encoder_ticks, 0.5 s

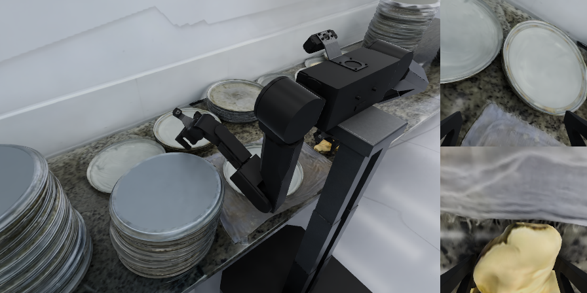R joints -4 64 51 -99 -7 43 32, 175 -362 15, -1 7 -100, 100 4 -1, 76. L joints 6 7 10 114 6 15 -70, 438 235 219, 76 1 -65, 31 -89 35, 99. Camera -329 640 892, 61 -45 -66, -59 -80 0
2005,2780,2630,927,1972,2540,2417,76,2121,2123,2162,3341,2121,2218,1254,99

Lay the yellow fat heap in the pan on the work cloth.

2010,2885,2604,922,1971,2556,2149,73,2121,2123,2162,3341,2121,2218,1254,99
